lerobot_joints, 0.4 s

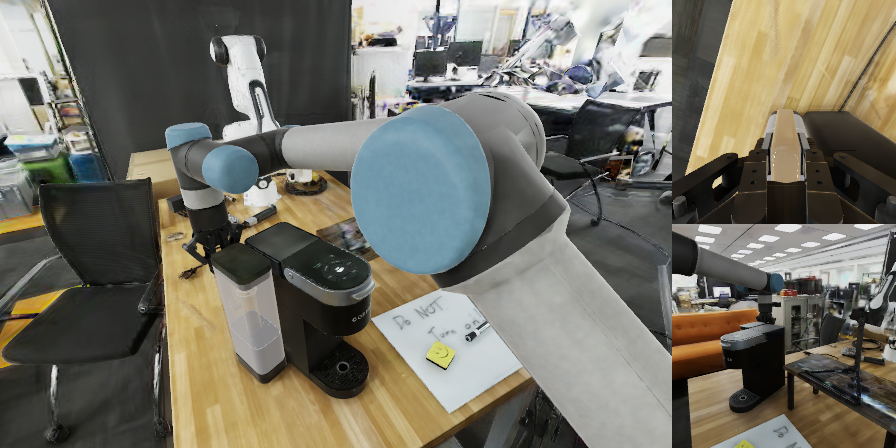R joints -172 -39 50 -100 -90 0, 782 252 255, -1 0 -100, 15 -99 0, 21. Camera 156 415 682, 68 -54 -49, -63 -77 -3
{"j1.pos": -171.6, "j2.pos": -39.5, "j3.pos": 50.4, "j4.pos": -100.2, "j5.pos": -89.8, "j6.pos": -0.3, "grip.pos": 25}

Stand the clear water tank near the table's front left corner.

{"j1.pos": -171.7, "j2.pos": -40.3, "j3.pos": 48.3, "j4.pos": -97.7, "j5.pos": -89.8, "j6.pos": -0.3, "grip.pos": 0}
